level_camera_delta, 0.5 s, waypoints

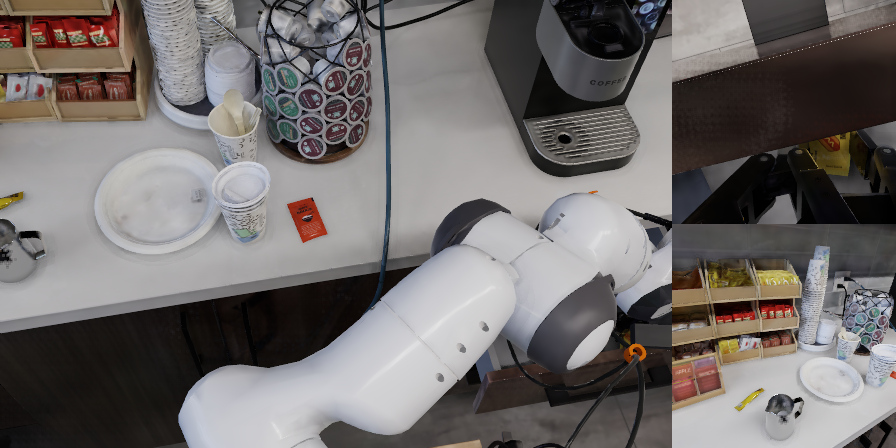R 530 1256 592, 0 100 -1, -100 0 8, 35. Camera 1107, 0 83 55, 100 0 0

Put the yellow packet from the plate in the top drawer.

R500499499500501500513
